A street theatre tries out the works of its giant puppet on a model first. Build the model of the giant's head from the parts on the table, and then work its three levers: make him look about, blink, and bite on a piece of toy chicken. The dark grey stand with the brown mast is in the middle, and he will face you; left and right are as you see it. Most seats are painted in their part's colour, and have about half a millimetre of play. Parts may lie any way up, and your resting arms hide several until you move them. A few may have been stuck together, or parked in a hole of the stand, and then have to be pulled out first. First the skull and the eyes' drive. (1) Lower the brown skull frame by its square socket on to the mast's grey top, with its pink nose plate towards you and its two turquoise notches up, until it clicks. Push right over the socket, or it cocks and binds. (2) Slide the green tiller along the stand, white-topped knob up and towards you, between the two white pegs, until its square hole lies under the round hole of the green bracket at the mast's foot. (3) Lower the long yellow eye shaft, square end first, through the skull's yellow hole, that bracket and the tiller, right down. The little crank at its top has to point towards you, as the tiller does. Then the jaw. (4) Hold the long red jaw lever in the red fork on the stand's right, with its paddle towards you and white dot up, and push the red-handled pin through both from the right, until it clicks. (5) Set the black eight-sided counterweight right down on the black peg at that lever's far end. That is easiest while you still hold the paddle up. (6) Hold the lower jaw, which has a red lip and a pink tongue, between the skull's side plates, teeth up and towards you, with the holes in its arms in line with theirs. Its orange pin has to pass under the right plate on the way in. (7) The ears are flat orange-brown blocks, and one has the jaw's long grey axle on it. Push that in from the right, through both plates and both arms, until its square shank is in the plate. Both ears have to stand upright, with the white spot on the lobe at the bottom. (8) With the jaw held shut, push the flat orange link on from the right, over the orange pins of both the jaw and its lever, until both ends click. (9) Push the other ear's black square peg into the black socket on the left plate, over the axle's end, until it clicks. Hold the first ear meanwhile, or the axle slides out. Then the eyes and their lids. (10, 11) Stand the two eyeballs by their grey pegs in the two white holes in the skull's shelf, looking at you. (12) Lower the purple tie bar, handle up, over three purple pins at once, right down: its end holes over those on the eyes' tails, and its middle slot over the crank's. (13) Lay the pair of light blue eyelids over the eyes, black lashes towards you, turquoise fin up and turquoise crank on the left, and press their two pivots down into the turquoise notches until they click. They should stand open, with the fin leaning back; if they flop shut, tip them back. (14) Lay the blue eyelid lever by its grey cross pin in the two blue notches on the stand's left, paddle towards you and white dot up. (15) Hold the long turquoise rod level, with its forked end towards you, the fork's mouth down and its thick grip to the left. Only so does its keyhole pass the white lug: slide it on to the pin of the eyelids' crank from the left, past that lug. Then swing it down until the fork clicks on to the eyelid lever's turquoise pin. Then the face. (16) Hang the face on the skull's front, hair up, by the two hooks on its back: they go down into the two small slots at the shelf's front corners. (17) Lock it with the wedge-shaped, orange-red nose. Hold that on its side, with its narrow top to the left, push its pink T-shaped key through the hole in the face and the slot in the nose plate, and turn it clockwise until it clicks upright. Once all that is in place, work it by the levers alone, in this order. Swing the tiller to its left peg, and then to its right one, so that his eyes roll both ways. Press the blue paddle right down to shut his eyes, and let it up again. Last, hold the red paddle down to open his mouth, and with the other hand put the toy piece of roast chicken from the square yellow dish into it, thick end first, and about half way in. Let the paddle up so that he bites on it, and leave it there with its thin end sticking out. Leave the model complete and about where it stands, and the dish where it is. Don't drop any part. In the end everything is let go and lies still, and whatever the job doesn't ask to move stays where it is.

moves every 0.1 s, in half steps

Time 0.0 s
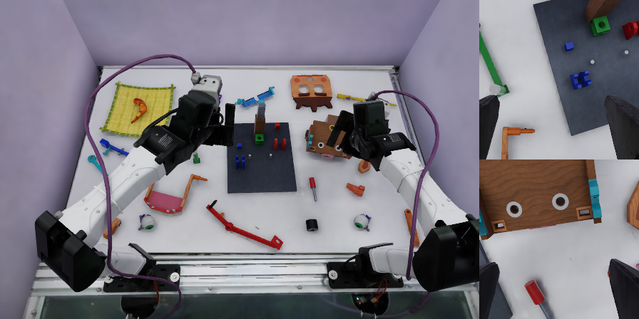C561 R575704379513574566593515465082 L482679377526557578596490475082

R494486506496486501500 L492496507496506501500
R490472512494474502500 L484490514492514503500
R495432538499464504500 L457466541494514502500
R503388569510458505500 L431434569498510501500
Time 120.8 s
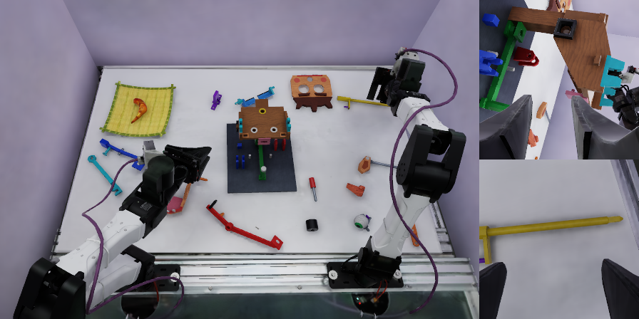C561 R617712434520555581597501475057 L475698369534531589516405527032

R462512554548490504460
R440546547550486508480
R428566524542484510484
R428562511538484510493
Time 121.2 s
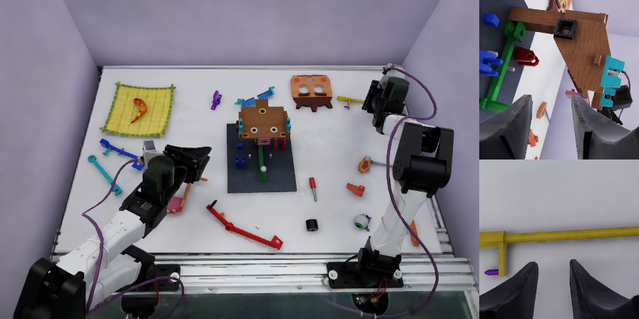C561 R609726436514544589598507481023 L475698369534531589516405527032

R441528506537488508500
R454496508537490508500
R460480506536492506500
R462482501532492507500
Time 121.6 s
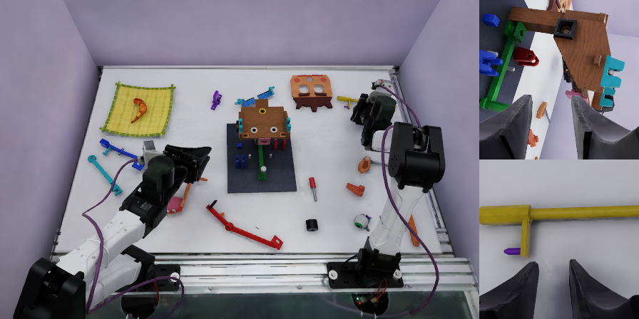C561 R603732435508534594599511487023 L475698369534531589516405527032

R464494494525492506500
R464504489519492506500
R475496494515494505500
R484486502512496504500
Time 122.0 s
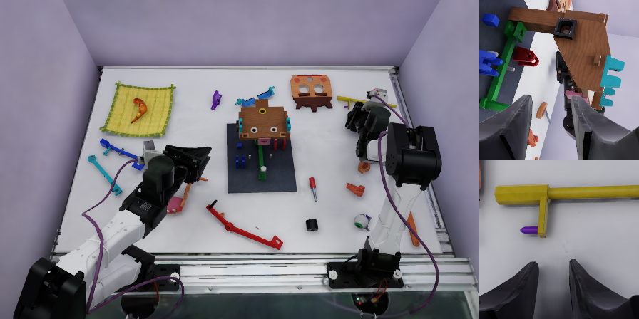C561 R599735432505529595599513491023 L475698369534531589516405527032

R490478508510498505500
R493480509508498504500
R494486506505500502500
R494488506
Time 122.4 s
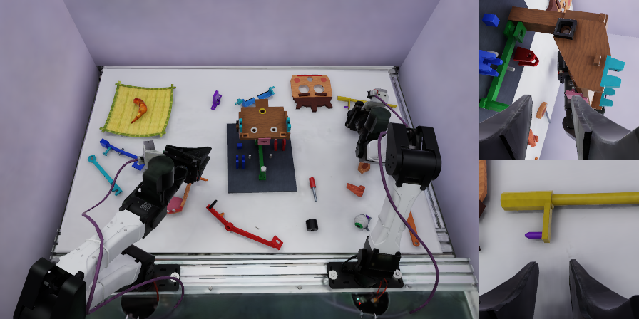C561 R598734432504526596599514491023 L475698369534531589516405527032

R496488506
R497490503
R499492504
R501492504
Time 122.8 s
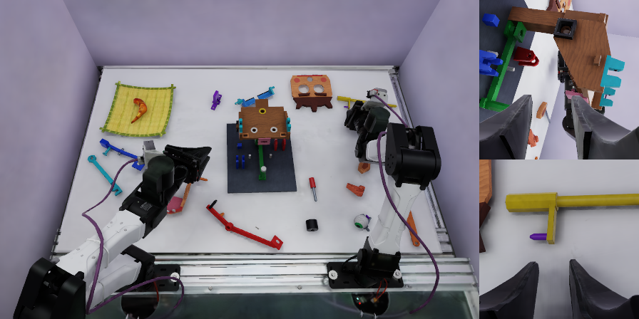C561 R597734433504526596598515492023 L475698369534531589516405527032

R501492504
R501492504
R501492504
R501494502
R501494502
R501494502
R501494502
R501494502
R501494502
R501494502
R501494502
R501494502
R501494502
R501494502
R501494502
R500494519503498501500
R502494535503498503500
R502498546
R503520544499500504500
